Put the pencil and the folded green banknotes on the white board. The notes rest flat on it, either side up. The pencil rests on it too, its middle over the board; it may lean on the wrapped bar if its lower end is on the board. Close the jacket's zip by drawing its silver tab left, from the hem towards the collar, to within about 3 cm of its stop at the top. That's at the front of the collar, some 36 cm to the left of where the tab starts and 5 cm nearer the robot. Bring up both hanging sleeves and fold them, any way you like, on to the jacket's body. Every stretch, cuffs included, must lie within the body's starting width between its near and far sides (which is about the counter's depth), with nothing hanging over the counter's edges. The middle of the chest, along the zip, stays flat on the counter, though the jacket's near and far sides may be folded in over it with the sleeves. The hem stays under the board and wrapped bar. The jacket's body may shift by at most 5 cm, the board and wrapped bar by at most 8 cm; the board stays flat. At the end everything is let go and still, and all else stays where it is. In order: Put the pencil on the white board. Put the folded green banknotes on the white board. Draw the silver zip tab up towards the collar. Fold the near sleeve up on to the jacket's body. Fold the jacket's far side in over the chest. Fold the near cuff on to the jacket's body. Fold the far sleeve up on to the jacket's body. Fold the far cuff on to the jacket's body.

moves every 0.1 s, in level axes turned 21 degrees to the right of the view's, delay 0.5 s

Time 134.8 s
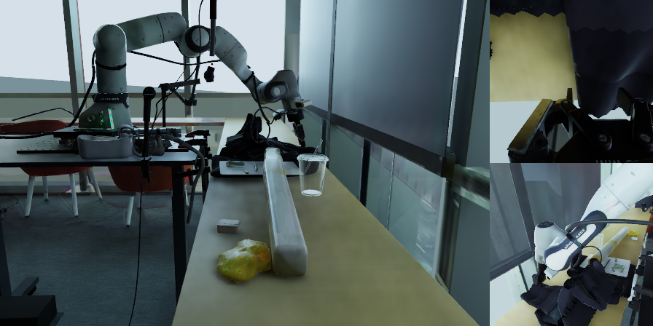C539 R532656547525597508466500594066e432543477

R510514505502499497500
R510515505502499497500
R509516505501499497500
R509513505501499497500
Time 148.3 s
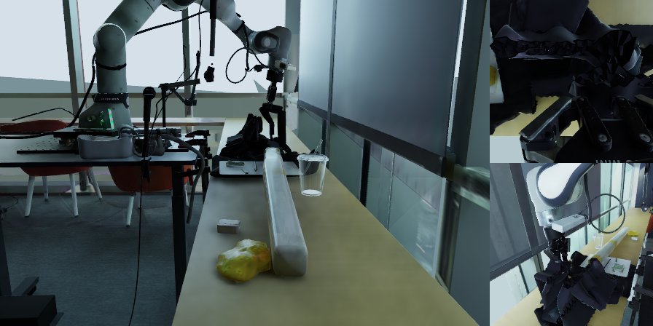C539 R495613534484598493465501594031e421498469

R509502507
R509501507
R510502507
R509502507
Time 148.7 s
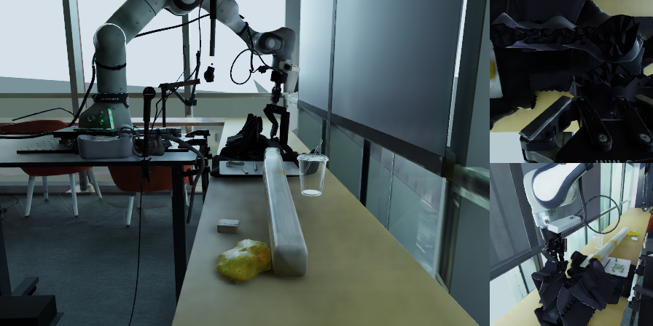C539 R499614536484598493465501594031e424503470

R507501506
R504501505
R502500505
R501499504
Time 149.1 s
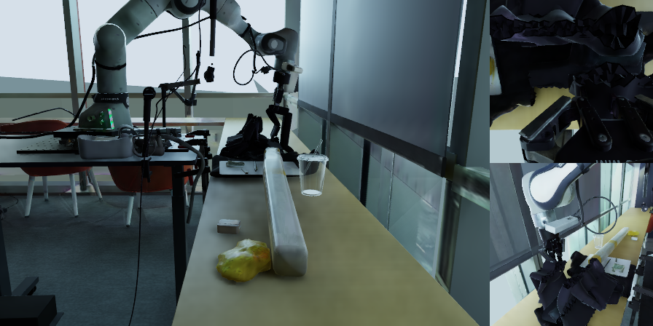C539 R502615536484598493465501594031e425506471

R500499504
R500499504
R500499504
R499500504
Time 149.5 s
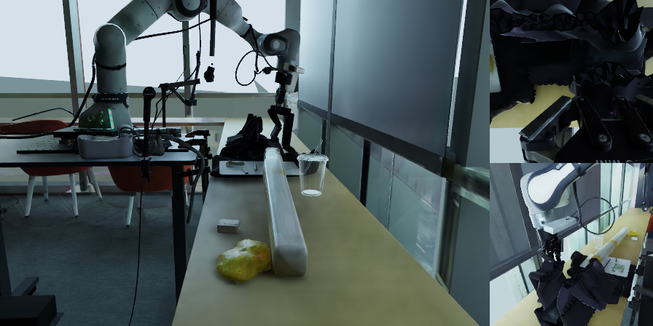C539 R504616537484598493465501594031e426508471

R499500503
R499500503
R499500503
R499500503
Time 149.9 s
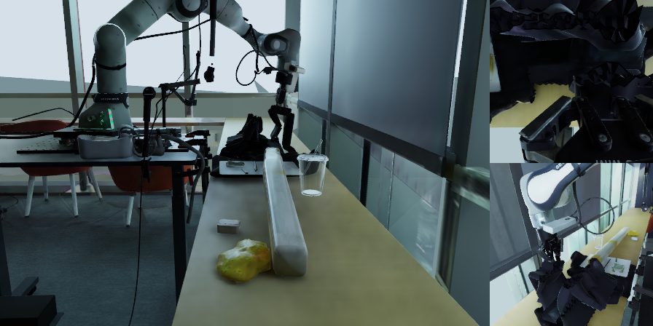C539 R504615537484598493465501594031e426509471

R499500503
R499500503
R499500503
R499500503
R499500503
R499500502
R499500502
R499500502
R499500502
R493496499
R487493497
R481489494
R475485491
R472483490
R471483489
R476486490
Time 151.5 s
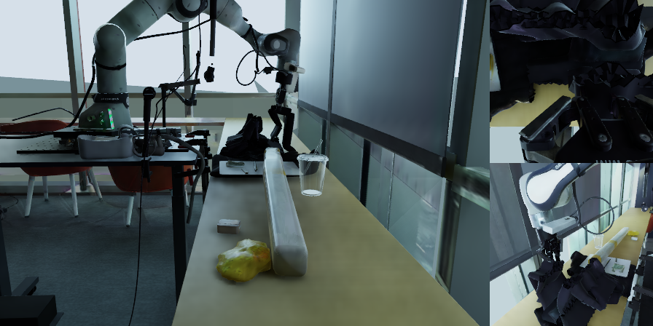C539 R504615538484598493465501594031e426508471

R477489490
R479491490
R479493491
R483494492
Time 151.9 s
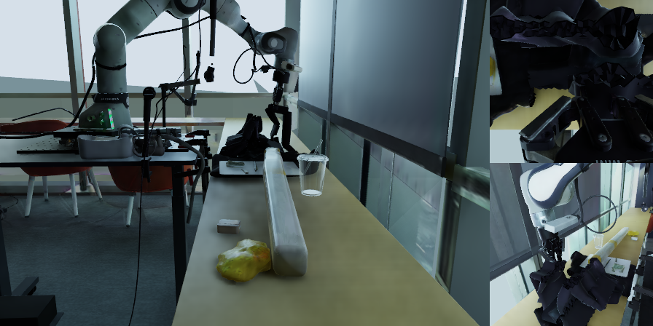C539 R500613537483598492465501594031e424505471

R483494492
R484493492
R483493492
R482493491
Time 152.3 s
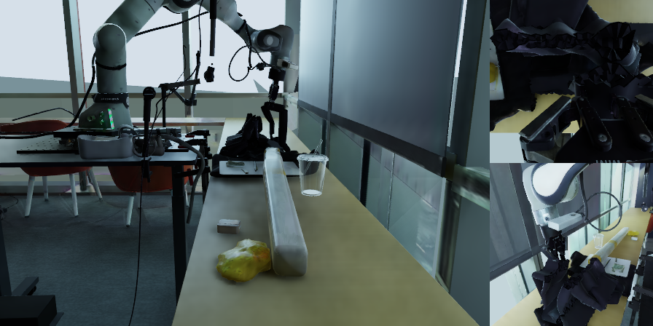C539 R495611535483598492464501593031e421499469

R485493492
R487494493
R490494494
R491495494
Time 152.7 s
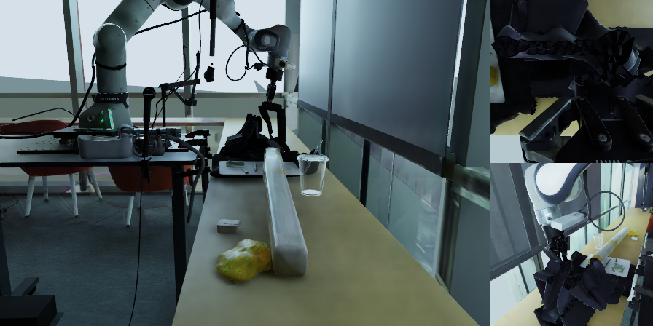C539 R493611534483598492464501593031e420497469

R492495494
R492496495
R492496495
R492498495
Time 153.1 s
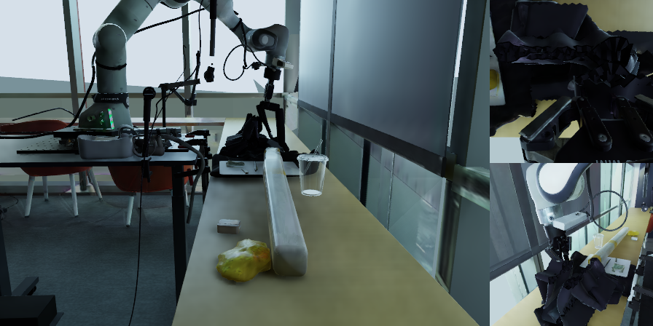C539 R491610534483598492464501593030e419495468

R494501496
R496503497
R499503498
R501503499
